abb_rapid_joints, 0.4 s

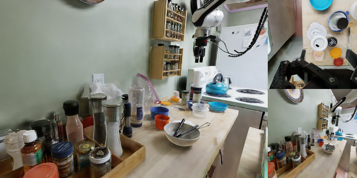R joints -12 5 -24 -106 4 111 -38, 486 -329 309, 2 1 -100, -2 100 1, 84. Camera 123 733 334, 67 -72 -21, -73 -68 1
MoveAbsJ [-11.5,5.0,-23.8,-105.9,3.5,111.1,-38.2], vmax, fine, tool0;
g_MoveTo 84.4;

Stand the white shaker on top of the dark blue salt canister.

MoveAbsJ [-11.6,5.9,-24.0,-103.8,2.7,109.1,-36.8], vmax, fine, tool0;
g_MoveTo 84.0;
